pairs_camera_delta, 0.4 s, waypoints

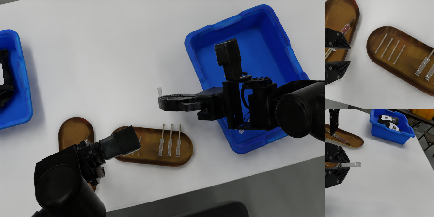R 5 -14 935, -76 -2 65, 63 -26 73, 8. L -158 132 965, 2 14 99, 41 90 -14, 23. Camera 1021, 0 -19 -98

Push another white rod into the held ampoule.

R: position x=+1 y=+1 z=+1 rotation rx=+0.1 ry=+0.0 rz=+0.0 grip=-8 | L: position x=+40 y=-20 z=+4 rotation rx=+3.6 ry=+4.6 rz=+48.9 grip=-7
